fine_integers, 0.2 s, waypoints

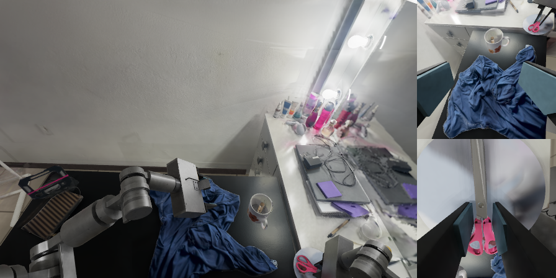R 220 -394 16, 4 7 -100, -87 49 0, 23. L 399 -9 239, 28 -59 -76, -96 -23 -18, 82. Base. Camera 78 -1 821, 69 -2 -72, -1 -100 1
22049,-39417,1611,-15562,26528,570,2258,39930,-871,23880,20648,-17442,9137,8169,0,0,0

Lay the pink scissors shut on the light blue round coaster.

22049,-39383,1688,-15564,26524,571,0,39930,-886,23908,20631,-17445,9157,8200,0,0,4
